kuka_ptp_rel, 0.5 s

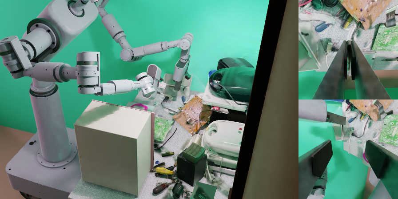R joints -116 -77 151 -93 148 22 40, 456 59 250, 0 77 -64, 0 -64 -77, 60. L joints -9 114 75 63 -152 120 2, 511 216 155, -14 -1 -99, -1 -100 2, 4. Camera 944 -1404 1293, -28 76 -59, 94 35 0

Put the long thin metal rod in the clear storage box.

R: PTP_REL {A1 1.08, A2 2.30, A3 0.35, A4 -1.11, A5 0.25, A6 1.42, A7 -0.37}
L: PTP_REL {A1 9.48, A2 -9.07, A3 15.00, A4 7.65, A5 6.96, A6 -3.92, A7 -2.22}
L: GRIP(0.1)
